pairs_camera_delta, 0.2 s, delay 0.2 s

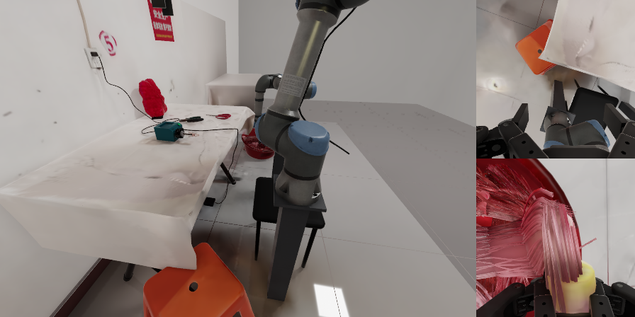R 247 -183 2074, -7 88 46, -30 42 -86, 33. L -141 -280 355, 1 86 52, -15 -51 85, 86. Camera 1159, 0 -86 -52

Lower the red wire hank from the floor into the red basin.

R: position x=+3 y=-4 z=+6 rotation rx=+0.6 ry=+0.3 rz=-0.4 grip=-33 | L: grip=+1
